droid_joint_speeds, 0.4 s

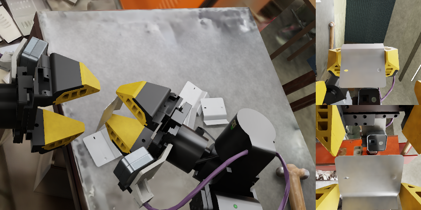R joints -15 30 13 -2 -64 -100, 215 -214 203, 64 76 -14, 19 3 98, 59. L joints -54 113 55 63 38 -103, 213 -160 211, -4 -100 5, 19 4 98, 91. Camera -5 1 714, 36 -45 -82, -18 -89 41

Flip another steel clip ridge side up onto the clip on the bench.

[0.02, 0.00, 0.00, -0.01, 0.03, 0.02, 0.47, -0.06, 0.04, 0.03, 0.01, -0.06, 0.01, 0.01]
